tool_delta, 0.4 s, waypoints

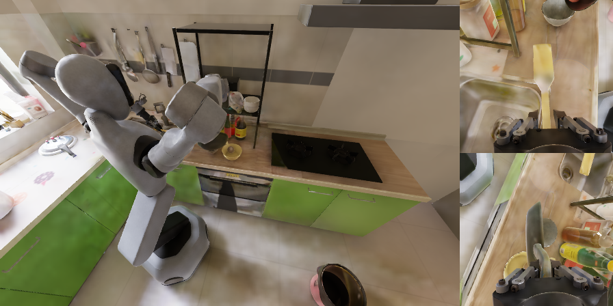R -94 521 769, -10 91 41, -23 -42 88, 16. L -511 694 966, 51 86 0, 2 -1 -100, 24. Camera 861, 0 69 72, 100 0 0

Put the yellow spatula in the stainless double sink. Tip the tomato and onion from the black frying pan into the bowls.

R500534505513500500484 L464474484504499495476
